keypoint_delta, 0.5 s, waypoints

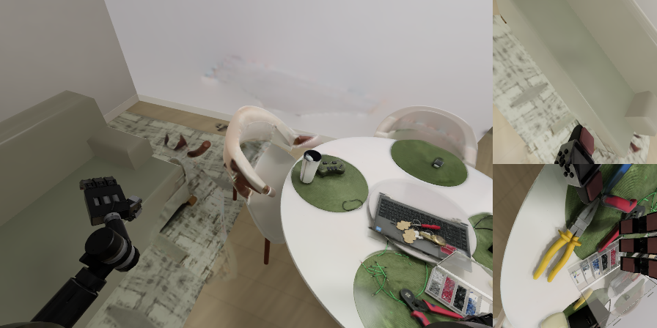R 630 832 71, -63 66 41, 52 -4 85, 79, tips -30 90 162, -8 172 196, -10 197 172, -9 215 143. L -486 760 497, 19 64 74, 98 -8 -19, 122, tips -34 -91 164, 69 -223 214, 66 -250 188, 61 -267 155. Base. Camera 899, 0 71 71, 100 -1 0

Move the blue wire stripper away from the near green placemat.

R384499503489493496509507506t499499501i514511509m514512509r514512508 L500500500t500500500i500500500m500500500r499500500 B500500500
